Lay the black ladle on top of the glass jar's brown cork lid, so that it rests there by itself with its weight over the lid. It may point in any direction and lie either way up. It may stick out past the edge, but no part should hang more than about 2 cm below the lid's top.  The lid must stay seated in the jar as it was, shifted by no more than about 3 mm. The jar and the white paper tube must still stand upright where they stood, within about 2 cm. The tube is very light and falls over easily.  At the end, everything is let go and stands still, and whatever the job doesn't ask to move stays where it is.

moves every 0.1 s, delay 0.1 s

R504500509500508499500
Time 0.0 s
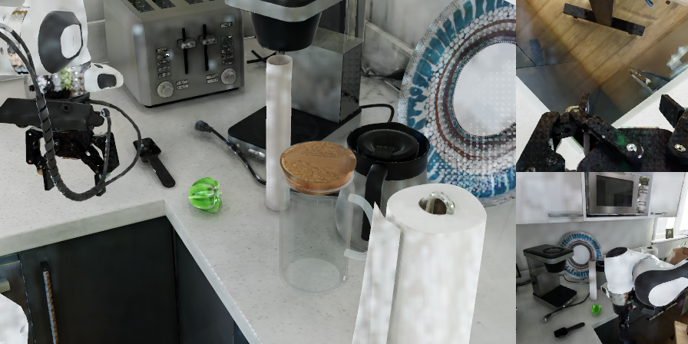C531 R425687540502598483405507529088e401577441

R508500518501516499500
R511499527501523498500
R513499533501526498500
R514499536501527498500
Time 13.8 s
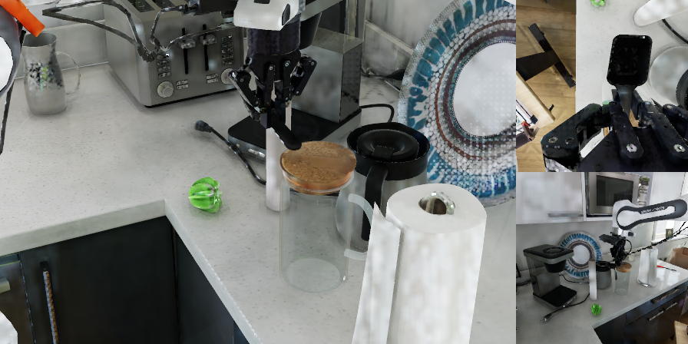C531 R505648530499600501589500546020e418579448

R526490476
R524491478
R520492482
R516492485
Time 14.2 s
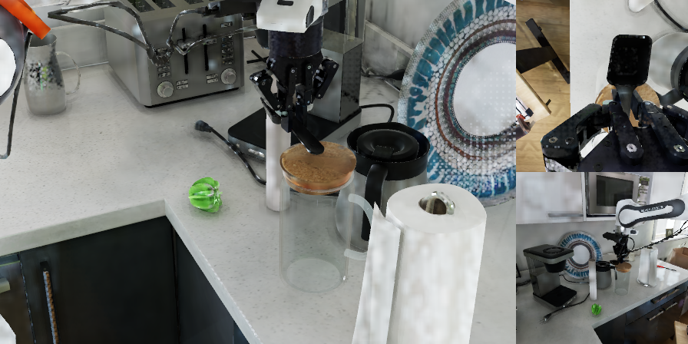C531 R513647524500600501589500546020e419579448

R513492487
R511492488
R509493488
R509493488
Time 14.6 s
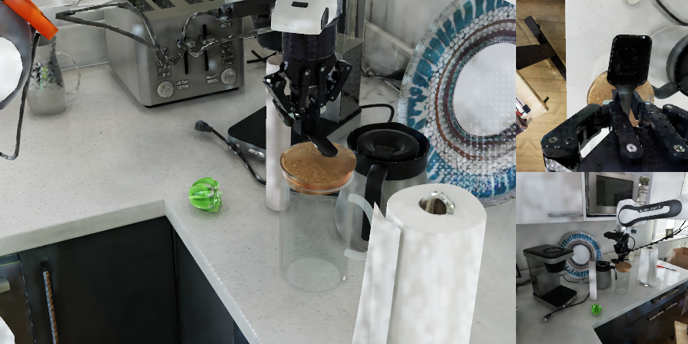C531 R517646522500600500589500547020e421580449

R509493488
R509492488
R506492490
R503493491
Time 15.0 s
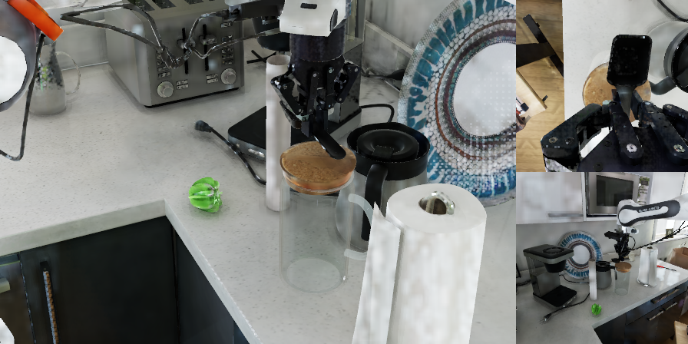C531 R520646521500600500588500547020e422580450

R501493492
R500493492
R500493492
R500492492
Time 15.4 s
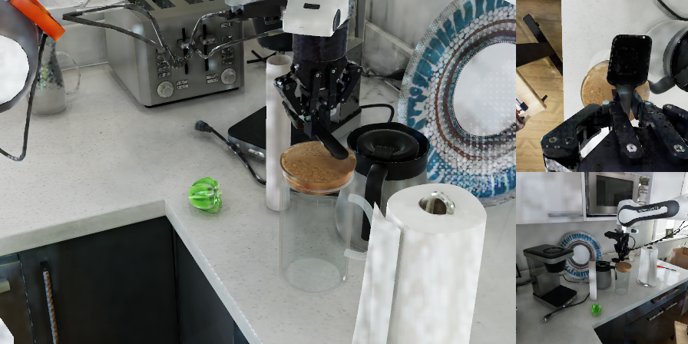C531 R520646521499600500589500547020e423580450

R500493493
R499495495
R498497498
R497499499
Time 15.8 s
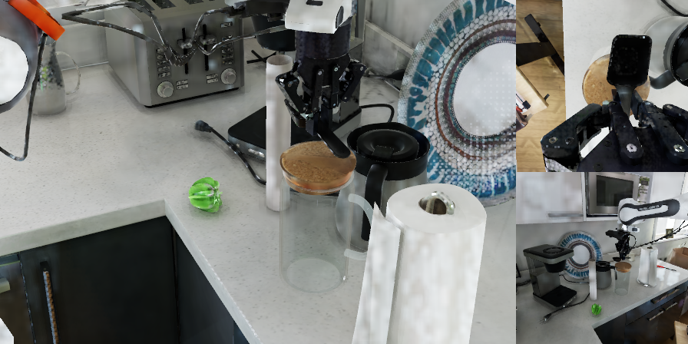C531 R521645519499600500589501546020e423580450

R497500500
R497500500
R498500500
R498500500
R498500500
R498501499
R499501499
R499502499
R499502499
R499501499
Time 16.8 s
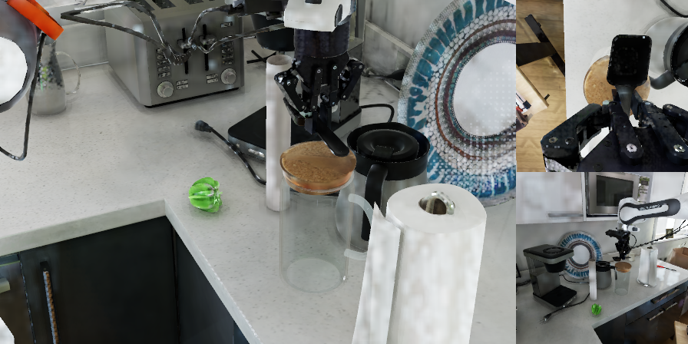C531 R520644519499600500589501546020e423580450

hold
hold
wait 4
R502508500
R503513499
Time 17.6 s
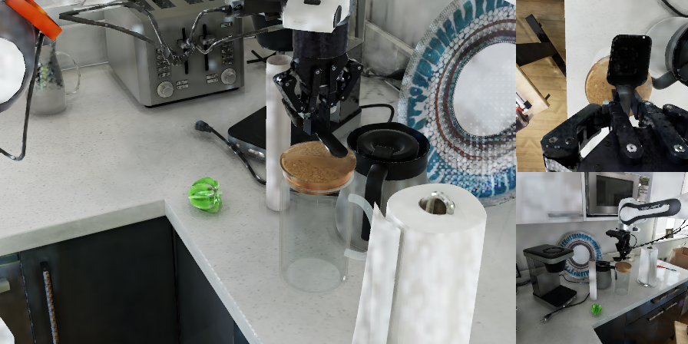C531 R520644519498600500589501546020e422580449

R503515499
R504515501
R505513502
R505512503
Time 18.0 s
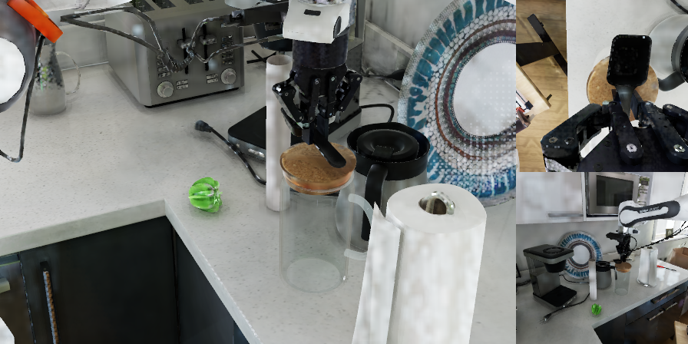C531 R519648518497600499589503545020e423580449

R505511503
R505510503
R505510503
R505508503
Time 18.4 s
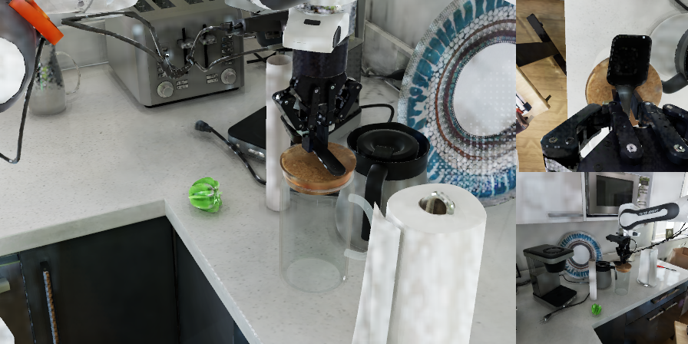C531 R519651518497600499589503545020e423580449

R505506503
R505504503
R505502503
R505501503
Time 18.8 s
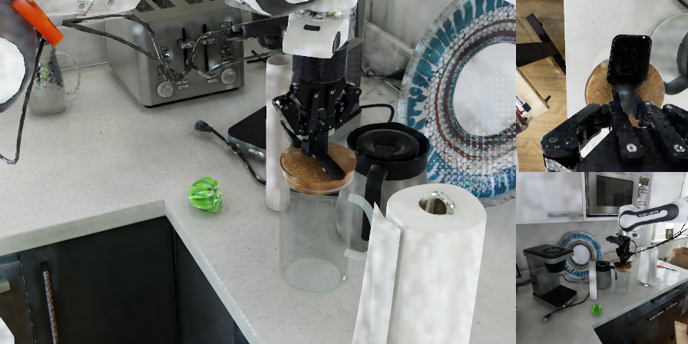C531 R519653518497600499589503545020e423580449

R505501503
R504501502
R502501501
hold
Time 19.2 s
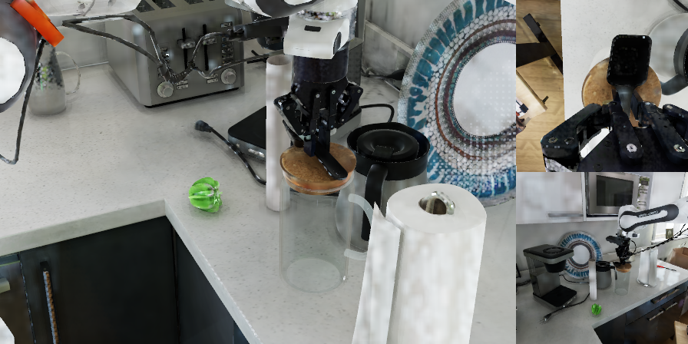C531 R520653518499600500589501545020e423580449

hold
hold
hold
R500500500500500500519
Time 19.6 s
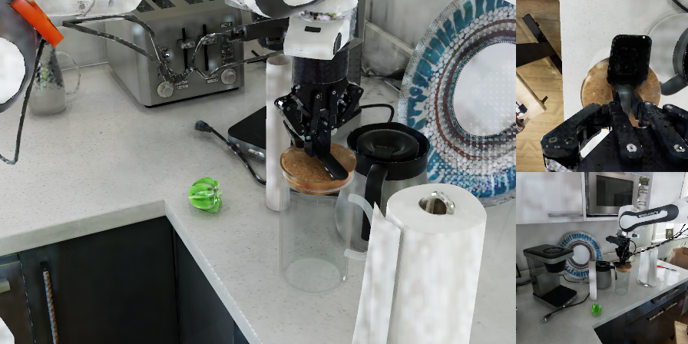C531 R520653519499600500589501545020e423580449

R500500500500500500519
R500500500500500500519
R500500500500500500510
hold
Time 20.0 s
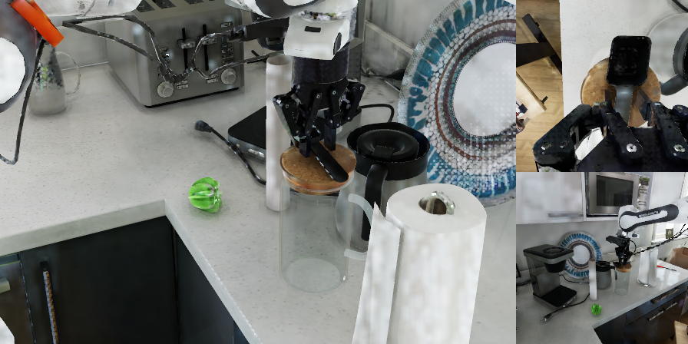C531 R520653519499600500589501545039e423580449

hold
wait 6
R500489500500500500506
R500478500500500500506
R500461500500500500534
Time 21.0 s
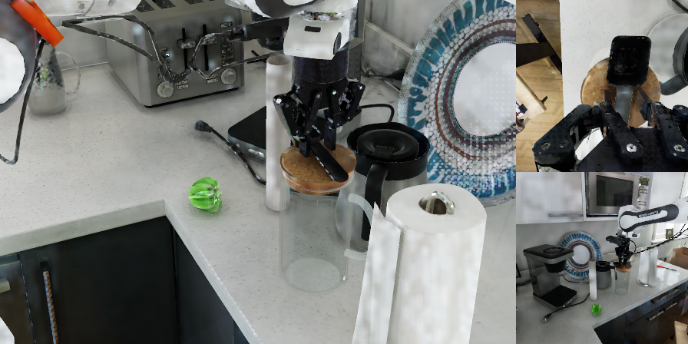C531 R521653519499600500589501545041e422580449

R500447499499500500529
R499445498498500501540
R499449498498500502536
R499466498497500502526
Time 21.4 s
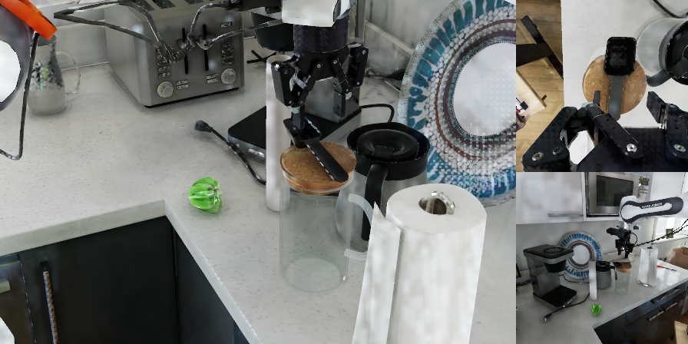C531 R521640519501600502589498546067e422580448

R500482499497500502516
R501493499497500502507
R501498500497500502500
R501499500497500502500
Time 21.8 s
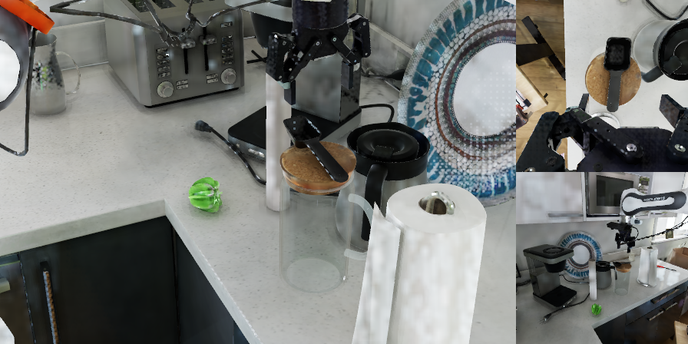C531 R520633519501600503589498546089e422580448

R501499499497500502500
R502499500498500502500
R503498500
R503498500
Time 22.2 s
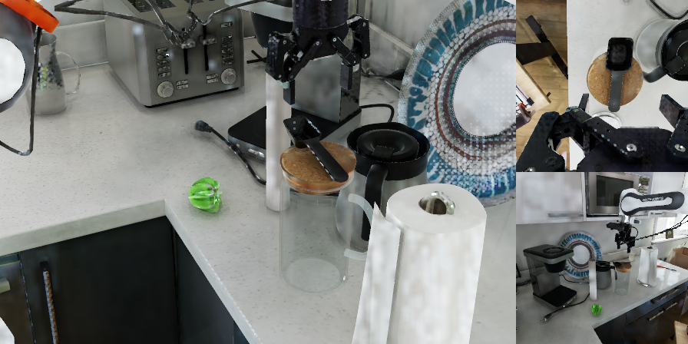C531 R520634519500600501589500546089e423580449

R502499499
hold
hold
hold
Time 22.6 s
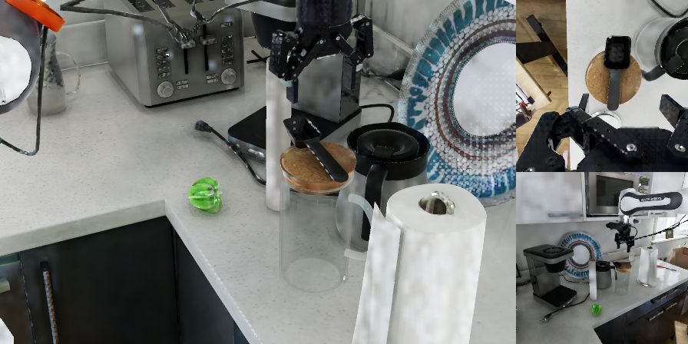C531 R521633519499600500589501545089e424581450

hold
hold
hold
hold
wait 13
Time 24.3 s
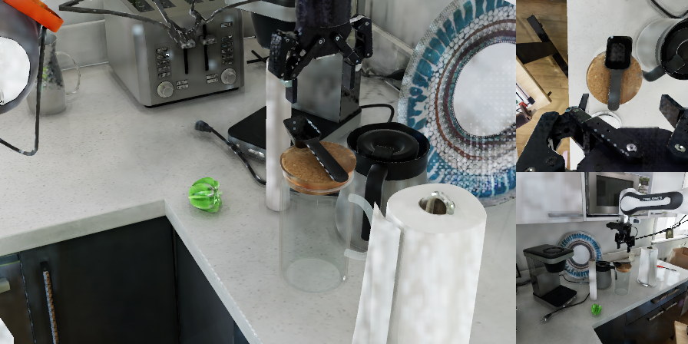C531 R520633518499600500589501546089e424581450

hold
hold
hold
hold
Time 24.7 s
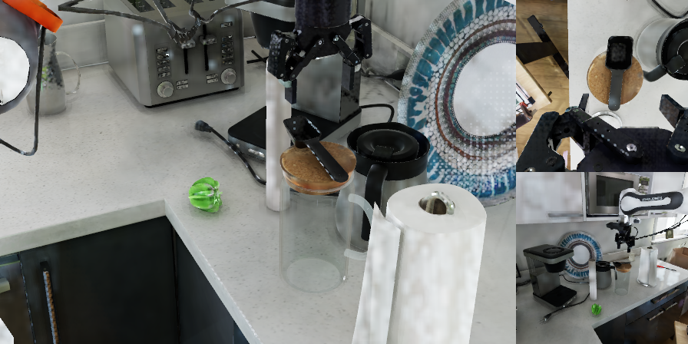C531 R520633518499600500589501546089e423580450

hold
hold
hold
hold
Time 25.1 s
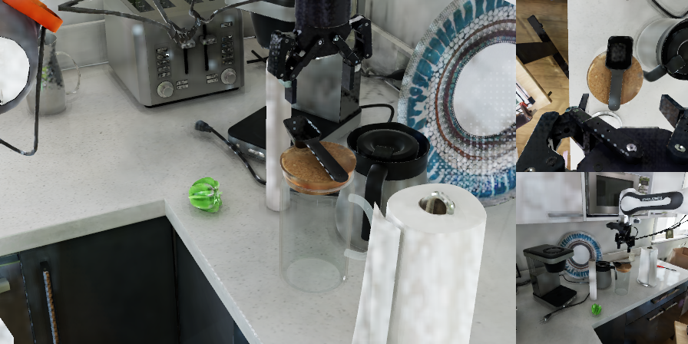C531 R520633518499600500589501546089e423580450

hold
hold
hold
hold
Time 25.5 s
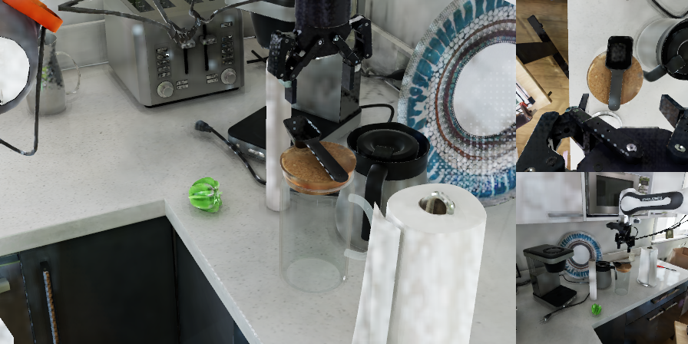C531 R520633518499600500589501546089e423580450

done
